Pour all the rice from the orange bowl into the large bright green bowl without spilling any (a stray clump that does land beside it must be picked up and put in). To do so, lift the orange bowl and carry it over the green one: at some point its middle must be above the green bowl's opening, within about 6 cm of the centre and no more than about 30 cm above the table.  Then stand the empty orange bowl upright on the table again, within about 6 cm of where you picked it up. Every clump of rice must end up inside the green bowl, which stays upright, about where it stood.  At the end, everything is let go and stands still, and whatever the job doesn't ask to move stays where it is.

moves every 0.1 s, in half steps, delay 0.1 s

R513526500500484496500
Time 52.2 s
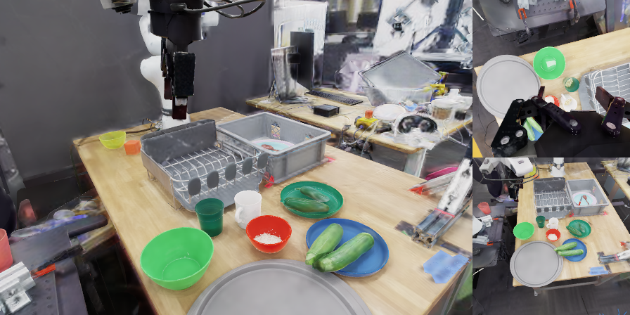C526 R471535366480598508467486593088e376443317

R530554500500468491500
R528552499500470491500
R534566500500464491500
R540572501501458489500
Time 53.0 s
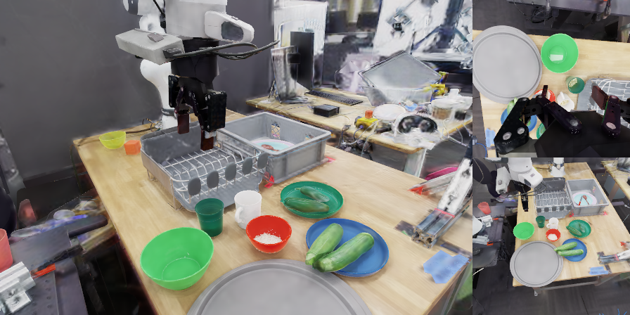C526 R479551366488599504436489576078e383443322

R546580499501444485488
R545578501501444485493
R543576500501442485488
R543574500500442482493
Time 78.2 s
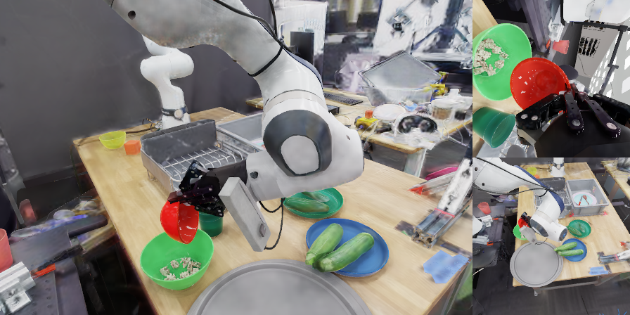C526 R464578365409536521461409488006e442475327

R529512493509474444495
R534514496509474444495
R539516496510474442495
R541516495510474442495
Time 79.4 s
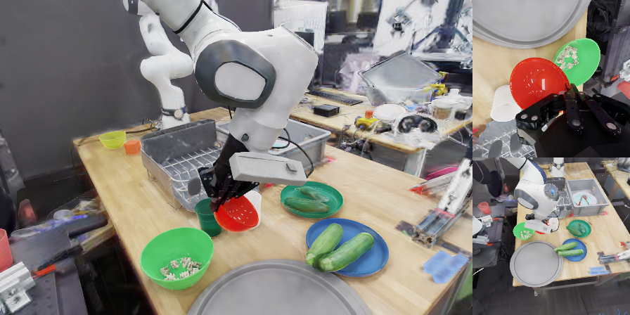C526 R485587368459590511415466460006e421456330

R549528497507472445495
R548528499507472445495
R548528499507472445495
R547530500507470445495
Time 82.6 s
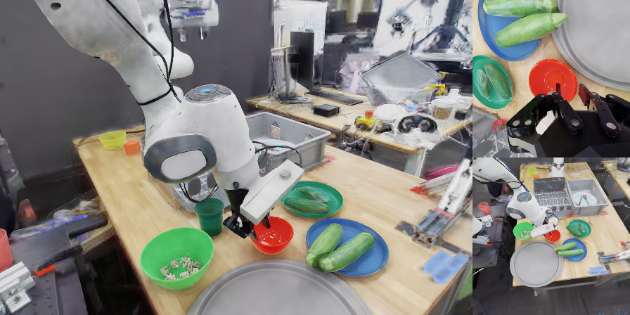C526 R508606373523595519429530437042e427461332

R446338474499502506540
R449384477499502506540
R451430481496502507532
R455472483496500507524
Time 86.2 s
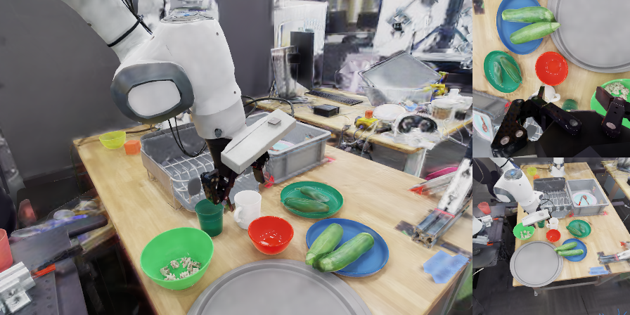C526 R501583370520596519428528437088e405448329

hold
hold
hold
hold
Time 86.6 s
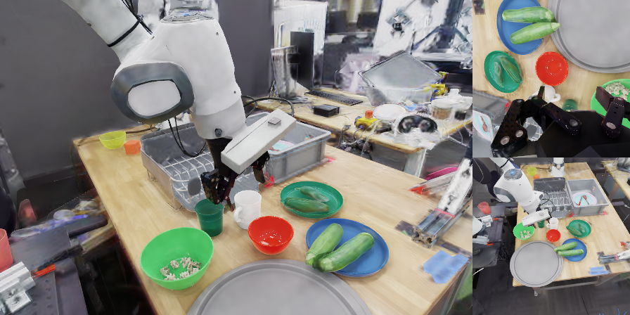C526 R501583370520596519428528437088e405448329

hold
hold
hold
hold
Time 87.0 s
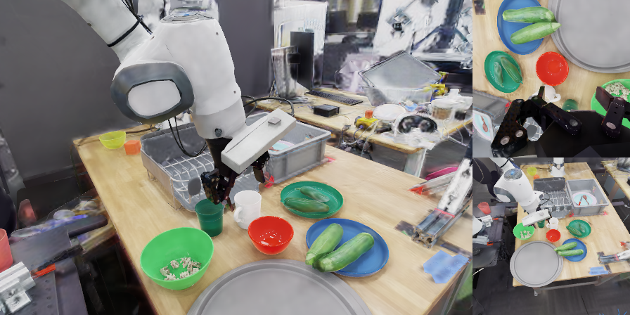C526 R501583370520596519428528437088e405448329

done
